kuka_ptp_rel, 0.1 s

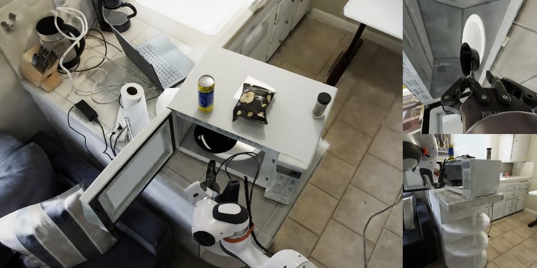R joints 111 -59 -95 -127 -146 139 6, 687 141 117, 91 13 -41, -40 -6 -91, 40. Camera 79 33 1322, 52 13 -84, 24 -97 0

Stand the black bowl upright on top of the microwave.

PTP_REL {A1 -0.04, A2 0.01, A3 -0.01, A4 -0.13, A5 -0.15, A6 -0.08, A7 0.00}
GRIP(40.0)
